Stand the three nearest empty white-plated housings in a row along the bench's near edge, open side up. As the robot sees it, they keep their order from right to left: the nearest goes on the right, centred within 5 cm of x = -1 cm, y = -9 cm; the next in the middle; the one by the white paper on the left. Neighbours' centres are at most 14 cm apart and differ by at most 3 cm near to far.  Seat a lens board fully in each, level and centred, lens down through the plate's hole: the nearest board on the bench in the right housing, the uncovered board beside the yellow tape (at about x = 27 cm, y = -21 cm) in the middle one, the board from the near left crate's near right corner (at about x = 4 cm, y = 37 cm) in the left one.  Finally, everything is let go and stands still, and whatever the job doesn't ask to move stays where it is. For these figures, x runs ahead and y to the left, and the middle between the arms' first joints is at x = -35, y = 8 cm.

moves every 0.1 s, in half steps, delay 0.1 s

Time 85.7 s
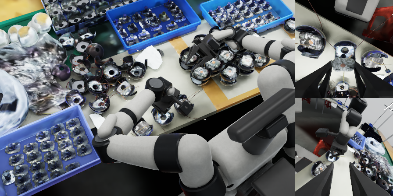C559 R541769448436530429425456549035e619724422 L519804422500600501439501421049e477720347

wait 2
L500504498
L499508494
L498510492
L496510493
L496510493
L494508493
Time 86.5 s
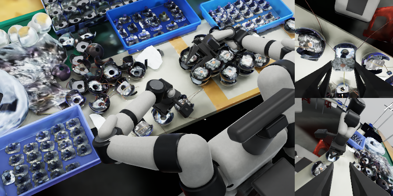C559 R541770448436530429425456549035e619724422 L520806421501600501438501421049e478721346

L495510495
L496510499
L498514499
L500514498
L502512500
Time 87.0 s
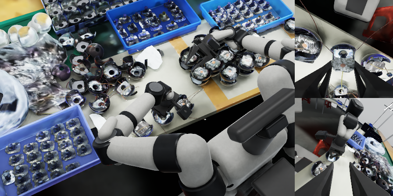C559 R541770448436530429425456549035e619724422 L519808420500600501439501421049e478722346

L500510500
L500510500
L500512500
L502512500
L501512498
